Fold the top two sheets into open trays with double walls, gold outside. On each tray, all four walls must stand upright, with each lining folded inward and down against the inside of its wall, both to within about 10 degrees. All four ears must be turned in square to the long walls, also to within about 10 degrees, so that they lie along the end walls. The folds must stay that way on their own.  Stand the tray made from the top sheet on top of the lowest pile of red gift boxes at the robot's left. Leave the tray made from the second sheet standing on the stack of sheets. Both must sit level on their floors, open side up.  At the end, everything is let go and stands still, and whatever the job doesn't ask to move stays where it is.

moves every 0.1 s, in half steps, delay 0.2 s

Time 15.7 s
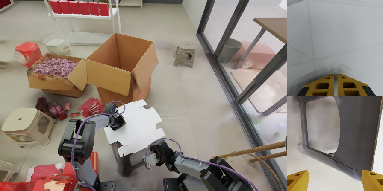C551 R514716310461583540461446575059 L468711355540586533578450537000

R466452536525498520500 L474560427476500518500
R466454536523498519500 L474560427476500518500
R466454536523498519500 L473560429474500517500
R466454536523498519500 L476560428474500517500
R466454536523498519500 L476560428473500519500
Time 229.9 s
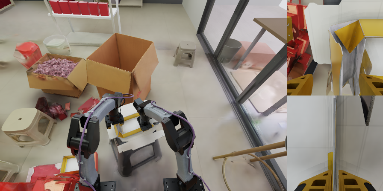C551 R501706344496600497537499407003 L456695344502600495593500536057

L542508535540514420520
L533506537544512423512
L529518529537508432507
L527526527531506438500
L528524525523502452500
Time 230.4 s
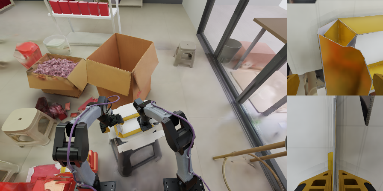C551 R502706343496600497537498407003 L457700343541591507585459535085

L525524520516500461500
L538512528510500474494
L550506534505500483494
L550500529498500499500
L544494526494498513500
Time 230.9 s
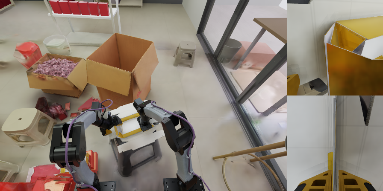C551 R502706343496600497537498407003 L458703344553584513577446535080

L540494528492498521500
L537504523489496524500
L542502521491498516500
L548498521498500508500
L539500518
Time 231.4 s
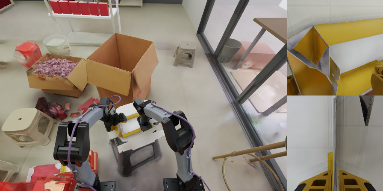C551 R502706343496600497537498407003 L465699348542590511583457534080

L526506516
L521508515
L519508514500500494500
L518508516500500494500
L520508516500502494500
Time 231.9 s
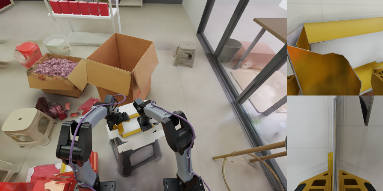C551 R502706343496600497537498407003 L467698348540591510584459535080

L519508514502502494500
L516506509502502494500
L512502508502502494500
L510500507504500495500
L508498507504500495500
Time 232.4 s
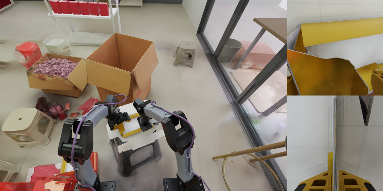C551 R502706343496600497537498407003 L469699348540591509584460535080

L507496506
L505498506
L503498505
hold
hold
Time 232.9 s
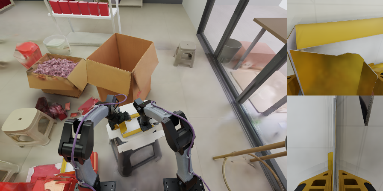C551 R502706343496600497537498407003 L470699349542590509583458535080

hold
hold
hold
L477476472481500528500
L458452446463498554500
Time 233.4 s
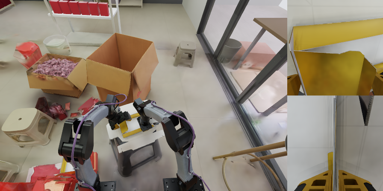C551 R502706343496600497537498407003 L470699350542590510583457535080

L450426452463500560478
L441424451468500557478
L428452449469496553478
L419474449469494553489
L441496459472496546495
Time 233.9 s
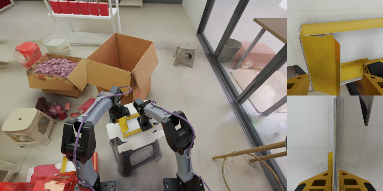C551 R502706343496600497537498407003 L468684351523597506591476535053

L462504472476498539500
L474506476481500528500
L474504474485498523500
L469500472486498519500
L470498474489498517500
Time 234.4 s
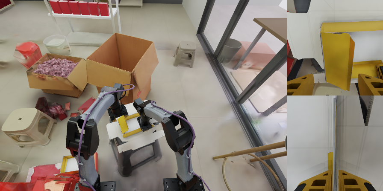C551 R502706343496600497537498407003 L465684350510600499593491536049

L472498475489498516500
L471498477489498516500
L477498479490498514500
L482498482491498510500
L489500488494498507500
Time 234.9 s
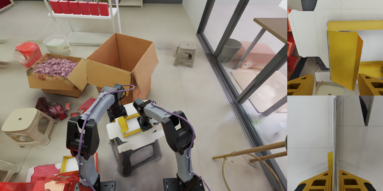C551 R502706343496600497537498407003 L463684348504600497593497537049

L494502492
L499502498
hold
hold
hold
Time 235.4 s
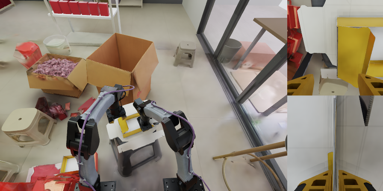C551 R502706343496600497537498407003 L461684346501600494593501537049

hold
hold
L510526509503500497518
L520552518507500496518
L520572518507500496510
L514586515505502497500
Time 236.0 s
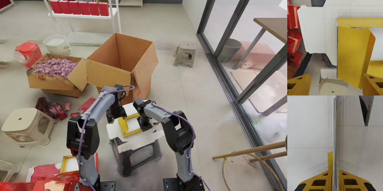C551 R502706343496600497537498407003 L462685347501600495593501538065

L509584513505502497500
L505580512507502496500
L496576507505500497484
L486570504505500497484
L484556504502500499491
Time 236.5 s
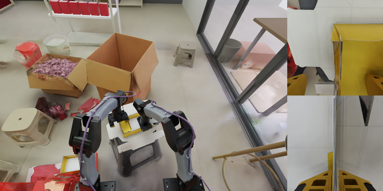C551 R502706343496600497537498407003 L463699347501600495593501538059

L487550496501500498478
L487546494498500499478
L488538492498502499489
L495528494498502499486
L502518499500502500486
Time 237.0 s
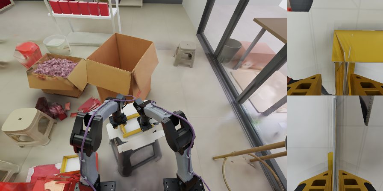C551 R502706343496600497537498407003 L462706347502600495592500538030

L508512500500504500493
L510510501
L502508501502502499483
L499502498502502499483
L501500498
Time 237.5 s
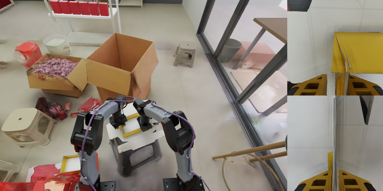C551 R501706343496600496537498407003 L462707347501600494592501538004

L505498497501502498500
L505498497
L505498497
L505498497
L504498499
L504498499
L504498499
L504498499
L502498499
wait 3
R503502497498500499540 L502498499
R504502493496500499540 L502498501
R504462493498500499527
R504422493502500501500
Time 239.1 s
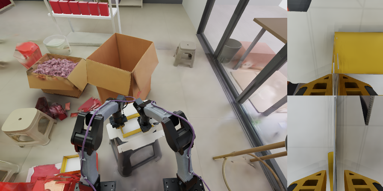C551 R501706343496600497537498407042 L462707347501600494593501538003

R504394493
R507376492503500503500
R508386488501498502500 L501498498
R508402486500496500500 L501498496
R541418496502488499460 L500482494500502500498
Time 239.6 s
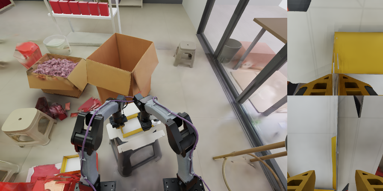C551 R501691344494600499537501407043 L462707347501600494593501538003

R571422509507480498460 L499466489
R581450516517448493479 L506482500493510502498
R580476524524422488500 L513500512489518503498
R566496516528404483500 L522506530489522501498
R560508516529398481500 L525518535489522503498
